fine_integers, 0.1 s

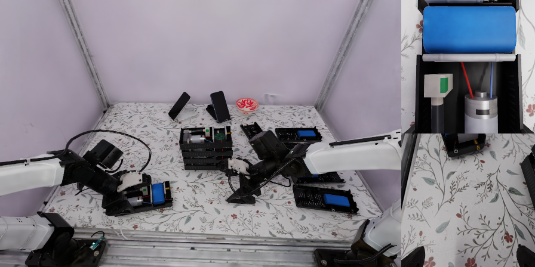R 192 -69 74, 2 71 -70, 100 -2 1, 93. L 156 253 40, 14 -38 -91, -96 -27 -4, 84. Camera -186 2 643, 74 4 -67, 4 -100 -1
19174,-6873,7392,-17774,-17454,-7514,9309,15635,25295,3989,22785,-17492,5152,8420

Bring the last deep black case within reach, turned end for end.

18933,-6683,7595,-17585,-17500,-7393,9440,17135,22696,5932,21575,-17510,6535,7082
